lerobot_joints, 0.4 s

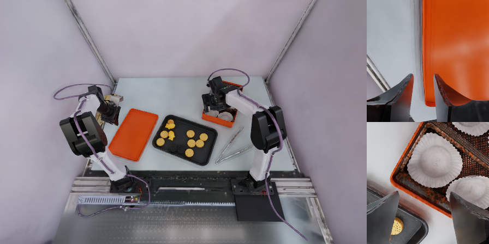R joints 23 112 88 -39 4 9, 416 -131 95, 44 12 -89, 23 -97 -1, 67. L joints 23 106 81 -54 9 38, 335 440 86, 24 -8 -97, -28 -96 1, 28. Camera -119 13 857, 51 3 -86, 1 -100 -3
{"right_j1.pos": 23.3, "right_j2.pos": 112.2, "right_j3.pos": 88.2, "right_j4.pos": -38.7, "right_j5.pos": 3.9, "right_j6.pos": 8.8, "right_grip.pos": 84, "left_j1.pos": 22.7, "left_j2.pos": 106.4, "left_j3.pos": 81.1, "left_j4.pos": -53.9, "left_j5.pos": 9.0, "left_j6.pos": 38.1, "left_grip.pos": 34}

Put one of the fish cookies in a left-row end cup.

{"right_j1.pos": 37.5, "right_j2.pos": 106.9, "right_j3.pos": 77.5, "right_j4.pos": -21.9, "right_j5.pos": -5.3, "right_j6.pos": -4.6, "right_grip.pos": 84, "left_j1.pos": 22.7, "left_j2.pos": 106.4, "left_j3.pos": 81.1, "left_j4.pos": -53.9, "left_j5.pos": 9.0, "left_j6.pos": 38.1, "left_grip.pos": 33}
